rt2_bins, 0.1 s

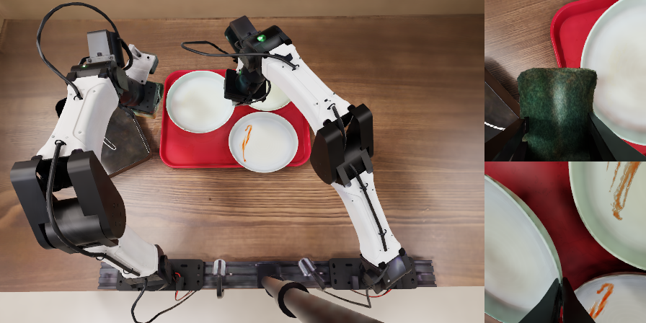R 430 74 70, 1 31 -95, -4 -95 -31, 3. L 417 287 117, 39 -10 -92, -24 -97 0, 43. Camera 27 52 806, 31 1 -95, -1 -100 -1

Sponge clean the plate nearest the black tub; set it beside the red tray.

0 126 117 131 128 127 128 255 128 128 128 128 128 128 166
